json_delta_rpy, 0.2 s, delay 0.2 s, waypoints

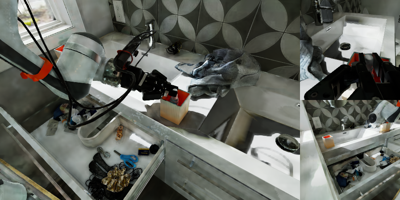R 472 -373 106, 19 -96 -21, -98 -19 0, 15. Camera 111 -489 444, 62 35 -71, 44 -89 -5

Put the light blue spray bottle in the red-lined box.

{"arm": {"position": {"x": 1.4, "y": -0.7, "z": -1.8}, "rotation": {"roll": -0.3, "pitch": 0.1, "yaw": -0.7}, "grip": 0.00}}
